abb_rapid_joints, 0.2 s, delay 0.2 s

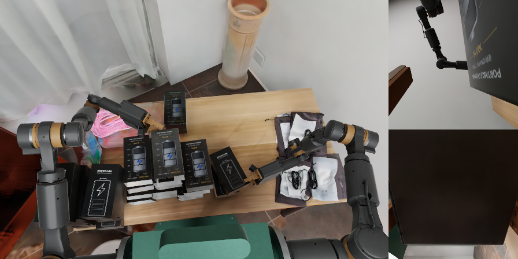R joints -16 70 99 66 -130 -93 98, 287 -209 88, -32 95 0, 2 0 -100, 72. L joints -32 93 101 -78 -69 -116 60, 440 112 327, -49 -87 -7, 11 2 -99, 64. Camera 24 15 1162, 44 -2 -90, -7 -100 -1
T_ROB_R: MoveAbsJ [-15.9,70.0,98.9,65.9,-130.1,-93.1,98.1], vmax, fine, tool0;
T_ROB_R: g_MoveTo 71.6;
T_ROB_L: MoveAbsJ [-32.2,93.0,100.7,-78.0,-68.6,-116.4,59.7], vmax, fine, tool0;
T_ROB_L: g_MoveTo 63.7;

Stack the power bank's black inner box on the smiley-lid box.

T_ROB_R: MoveAbsJ [-15.8,68.3,98.4,64.0,-131.1,-95.2,99.4], vmax, fine, tool0;
T_ROB_R: g_MoveTo 72.0;
T_ROB_L: MoveAbsJ [-32.5,91.2,101.7,-78.7,-71.2,-114.3,58.6], vmax, fine, tool0;
T_ROB_L: g_MoveTo 62.4;
